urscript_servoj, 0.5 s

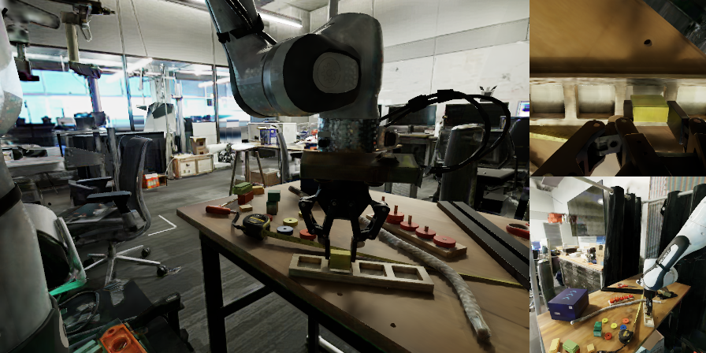R joints -9 0 1 -151 3 151 -46, 424 -59 38, 0 0 -100, -59 81 0, 31. Camera 62 -300 259, 63 75 -21, 76 -65 -2
servoj([-0.1547, 0.0078, 0.0155, -2.6388, 0.0455, 2.6437, -0.8047])
rq_move(157)

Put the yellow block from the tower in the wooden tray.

servoj([-0.1540, 0.0387, 0.0163, -2.6411, 0.0471, 2.6771, -0.8050])
rq_move(255)
